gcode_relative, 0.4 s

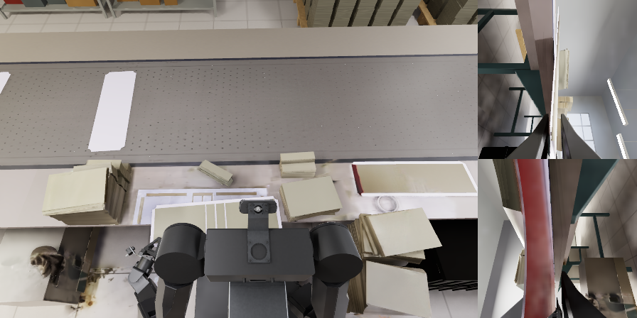R 182 40 -6, 79 61 -1, -1 1 -100, 12. L 161 401 -2, 92 -40 0, 0 1 100, 11. Camera -159 43 1249, 50 0 -86, 0 -100 -1

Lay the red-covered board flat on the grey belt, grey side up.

T1 G91 G1 X-0.1 Y-0.1 Z0.0 A0.0 B0.0 C0.0 S10.9
T2 G91 G1 X0.2 Y0.6 Z-0.3 A-0.4 B0.1 C0.6 S10.3
